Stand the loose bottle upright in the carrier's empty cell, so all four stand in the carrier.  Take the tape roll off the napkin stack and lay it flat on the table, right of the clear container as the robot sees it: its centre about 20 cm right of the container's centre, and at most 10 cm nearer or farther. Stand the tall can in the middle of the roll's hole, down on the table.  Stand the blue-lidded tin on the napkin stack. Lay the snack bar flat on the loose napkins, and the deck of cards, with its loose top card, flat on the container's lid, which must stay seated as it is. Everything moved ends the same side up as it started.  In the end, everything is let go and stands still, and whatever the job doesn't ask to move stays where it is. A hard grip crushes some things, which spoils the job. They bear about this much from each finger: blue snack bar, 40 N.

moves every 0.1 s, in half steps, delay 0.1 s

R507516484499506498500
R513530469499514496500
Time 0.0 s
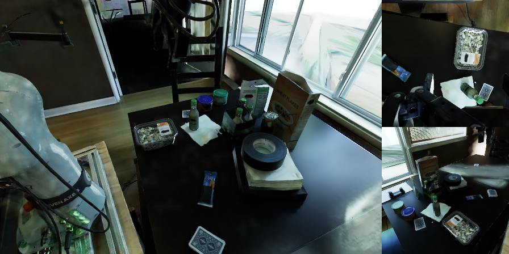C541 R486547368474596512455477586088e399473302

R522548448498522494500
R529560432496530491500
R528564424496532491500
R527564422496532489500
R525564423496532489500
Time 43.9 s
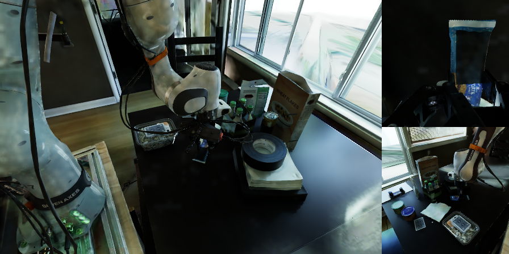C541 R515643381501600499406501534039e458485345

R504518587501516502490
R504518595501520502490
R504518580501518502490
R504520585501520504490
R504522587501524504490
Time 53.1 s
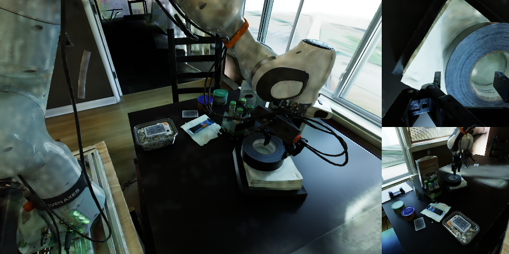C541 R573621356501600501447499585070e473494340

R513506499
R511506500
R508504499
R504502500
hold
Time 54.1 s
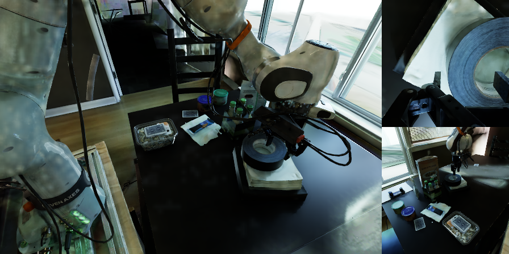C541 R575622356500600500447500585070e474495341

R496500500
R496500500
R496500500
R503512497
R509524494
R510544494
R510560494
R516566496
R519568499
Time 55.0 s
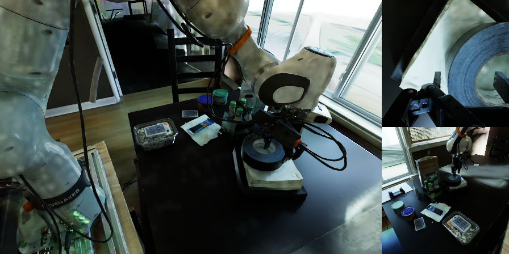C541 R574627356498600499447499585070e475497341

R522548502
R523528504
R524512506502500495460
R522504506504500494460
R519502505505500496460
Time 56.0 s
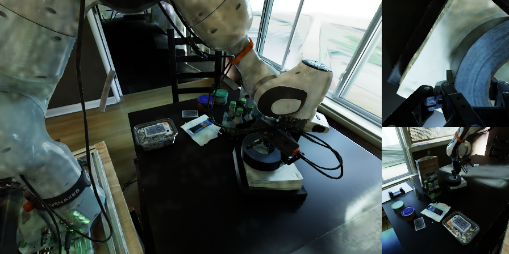C541 R576633356499600500448500585042e479501342

R498430501
R492438497
R489450494
R487460494
R487464494
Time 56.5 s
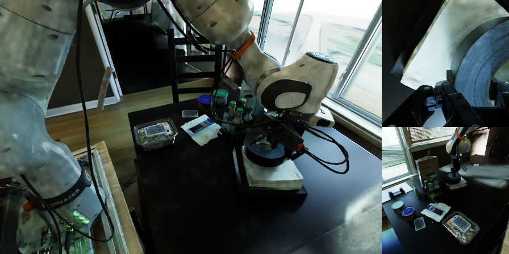C541 R578628356501600501448499585042e478499341

R487464494
R489466494
R489474494
R491486495
R492500497
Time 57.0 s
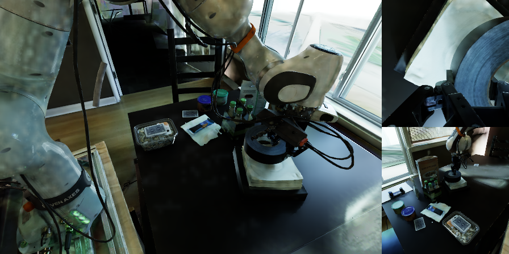C541 R577623356499600501447499584042e476497340

R493508499
R494510500
R499506503
R503502503
R507500501
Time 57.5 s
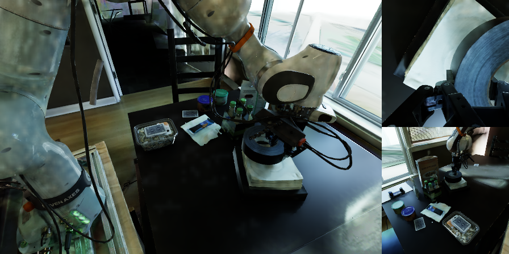C541 R575624356498600500447499585042e476497340

R507500501
R508500499
R508500499
R506500500
R504502500
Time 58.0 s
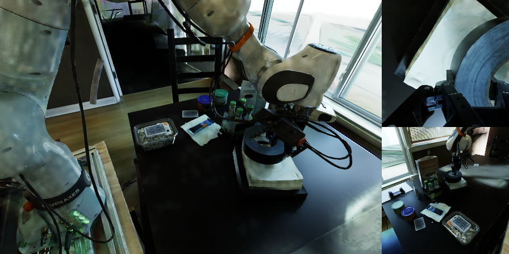C541 R576624356499600500447499585042e475497340

R503502501
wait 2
R482492503500504500490
R462482502500508500490
R432482503500508500490
R406480503
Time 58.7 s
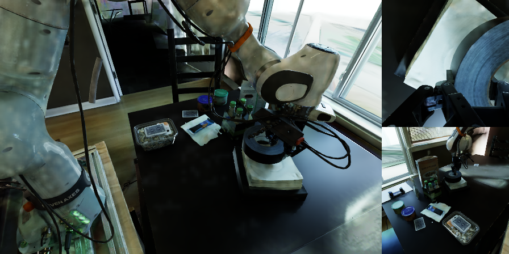C541 R575623356499600500449500586042e474496341

R391482503
R382486502
R379490499
R378492497
R408490496
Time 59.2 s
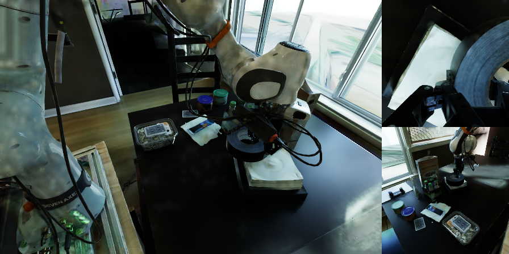C541 R559623357499600499450500587042e466488340

R410492495
R410492495
R400496497501498497490
R419494498
R415496497
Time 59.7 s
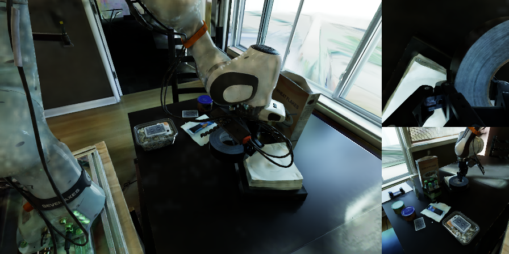C541 R543624358499600499450500586042e458482337

R413500498
R404504497
R424500498
R422508499
R422514499
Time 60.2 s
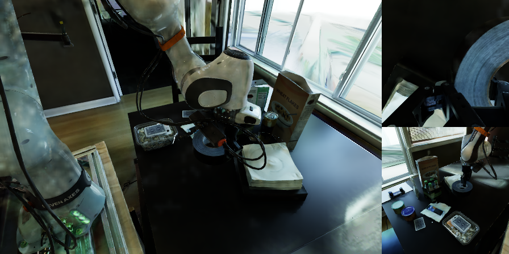C541 R528627358499600499449501586042e452478335

R414524500
R431518500
R436530502502498499490
R445542503
R446554504
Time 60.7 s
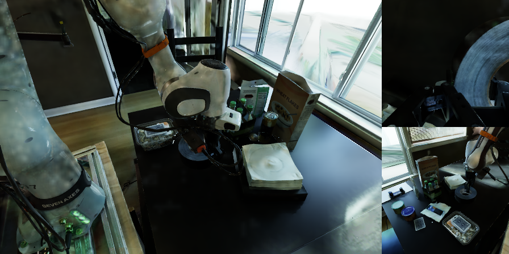C541 R516633358499600499448501585042e450478336

R460548503
R474554500
R490554497503498501490
R499554496
R501550493
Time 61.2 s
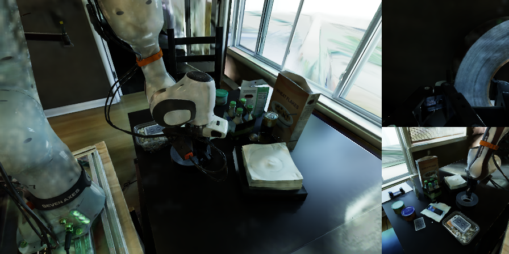C541 R508641359500600499448501585042e453480339

R506538493
R509532496
R511528500
R512526502
R511526500
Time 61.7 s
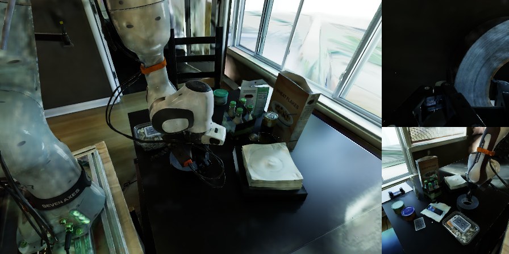C541 R507647358500600499447501585042e458484342

R510528498
R508528499
R508524499
R508518499
R508512499
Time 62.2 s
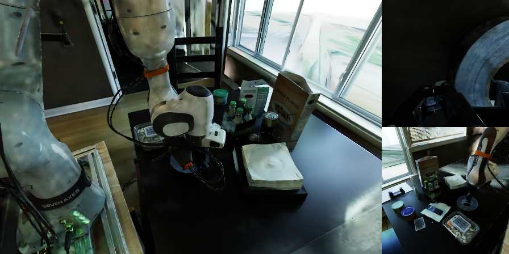C541 R508651358500600499447501585042e461486343

R508508499
R507508497
R506508498
R506506498
R504504499
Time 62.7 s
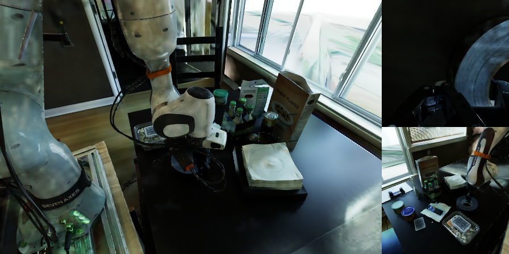C541 R508652358499600500447500585042e463487343

R501504497
hold
hold
hold
R497502499500500500523
R497502499500500500523
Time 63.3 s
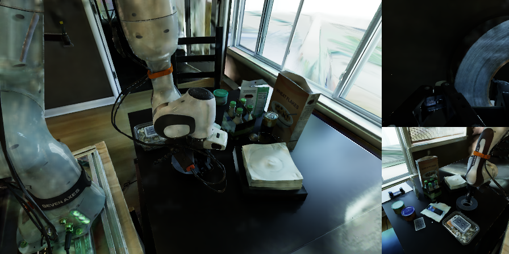C541 R509652358499600500447500585042e463487343

R497502499500500500523
R496502500500500500517
R494478500498500501507
R494452500
R505410507500502500500
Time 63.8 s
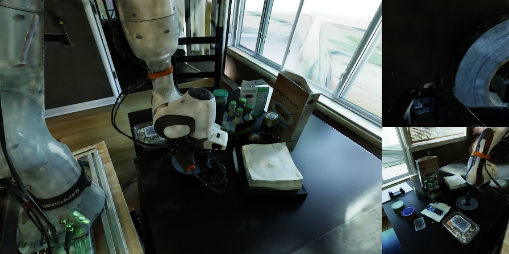C541 R510652358500600500447500585065e462487342

R511372517502506499500
R535356538502506499522
R551356553504508499522
R559382556502506499520
R561412551501506502510
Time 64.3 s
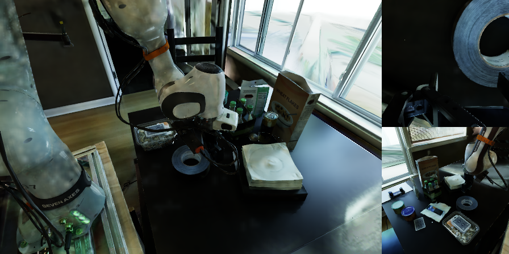C541 R519633364504600502449500586083e451479338

R561436545497504503500
R542460530495504504500
R547466531493504503500
R553470535493504503500
R563468539493504503500
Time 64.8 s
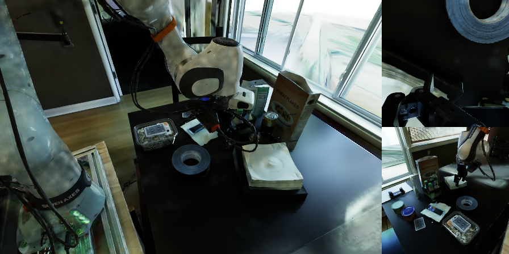C541 R530621372506600505450498587088e449477336

R554476532493504503500
R556478533493504503500
R560478536493504503500
R569474543493504503500
R555480536493504503500
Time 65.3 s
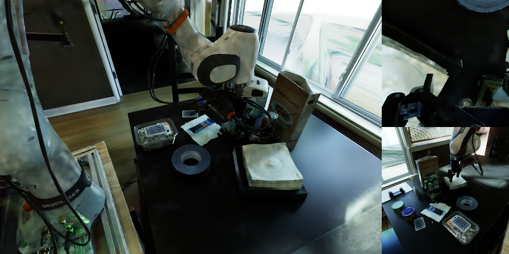C541 R542616379507600506451498587088e452480339

R559480539493504503500
R561482540493504505500
R571478547495504504500
R559482539495504504500
R562484542495506504500
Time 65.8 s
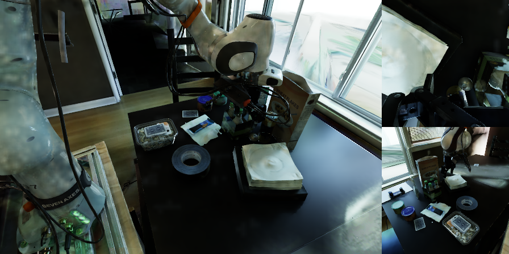C541 R554612387508600505450499587088e457484343

R565486543495506504500
R574484550497508503500
R559488541497508503500
R563492544497508503500
R568496546497508503500
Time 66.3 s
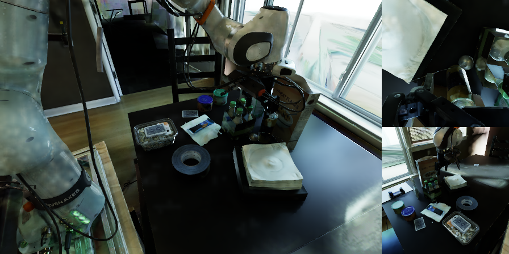C541 R566609394509599505451500587088e463490348

R577498553497508503500
R563498544497508503500
R562514542497508503500
R557524540497508503500
R552530539499508503500
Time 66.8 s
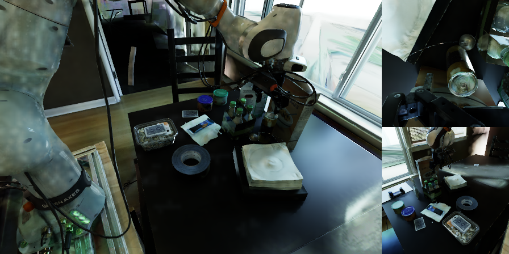C541 R578609402510599505453500588088e470498353

R547528537499508503500
R536522531497506503500
R524520523498506505500
R515518516498506505500
R507516512498506505500
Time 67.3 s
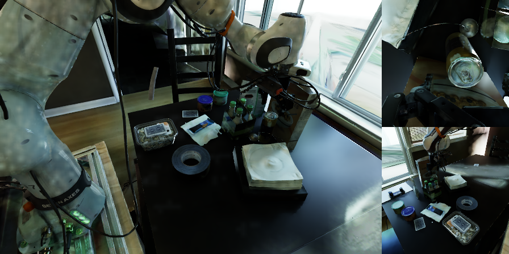C541 R585615406511599506454500589088e476508356

R504514509497504503500
R499512509497504503500
R499510509497504503500
R500510511497504503500
R499506509497504503500
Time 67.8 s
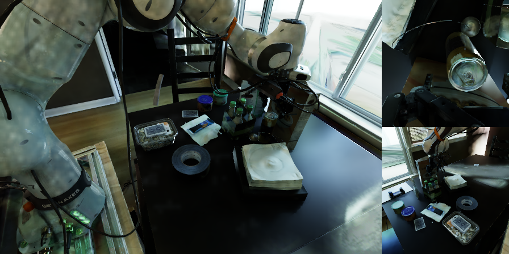C541 R587619407510599506454500589088e478511357

R499502509497504503500
R499498507497506503500
R499494507497506503500
R496492506497504503500
R496492506
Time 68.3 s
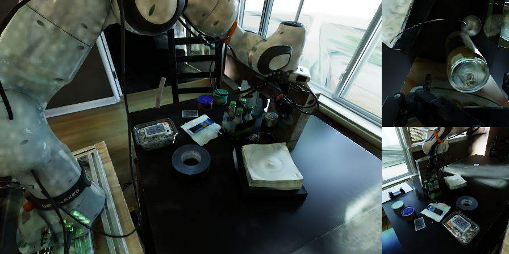C541 R587620407510599506454500589088e479513357

R495494504
R496496501
hold
hold
hold
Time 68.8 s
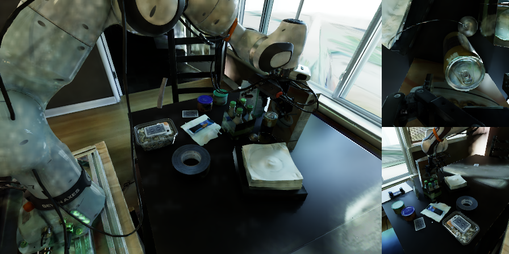C541 R587619408508600505456499590088e479513357

hold
hold
hold
hold
hold
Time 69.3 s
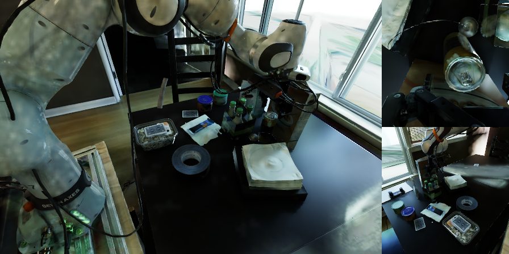C541 R587620408509600505456500590088e479513357

hold
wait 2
R501516497
R501532497
R502550499
R504562500
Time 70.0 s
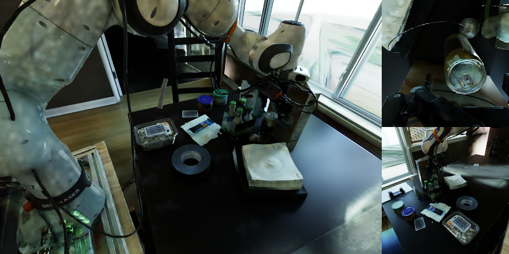C541 R586621408508600504456500590088e479514358

R508548503
R510530504
R512512508505502496500
R512502508505502496500
R510498509505502496500
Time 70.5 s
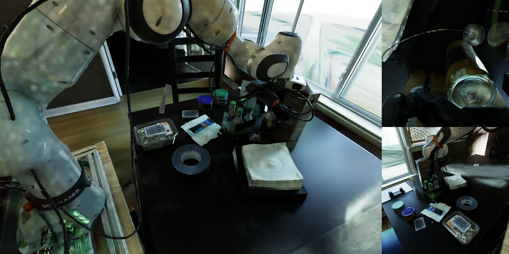C541 R586628407507600502456501590088e481517359

R509500507505500496500
R507502506504500499460
R504504505504500499460
R501504504503500501460
R500502504503500501460
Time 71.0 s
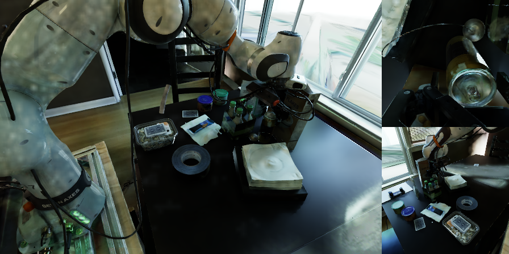C541 R587628407509600503456501590069e481517359

R499500503503500501460
R499498503503500501460
R499476503503500501460
R499452503503500501460
R499410503
